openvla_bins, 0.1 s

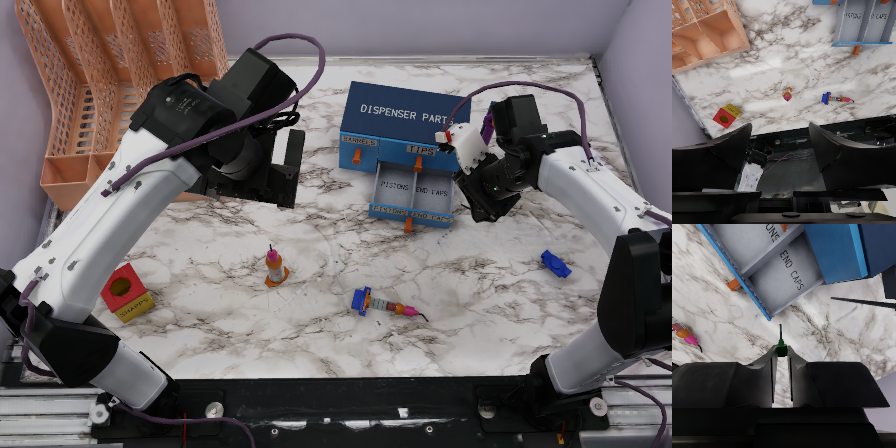R 249 -25 966, -29 18 94, 68 -66 34, 16. L -118 -44 770, 6 6 100, 99 15 -6, 91. Camera 917, 1 -50 -87

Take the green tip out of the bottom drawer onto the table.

131 130 128 127 123 119 0 128 128 128 128 128 128 254
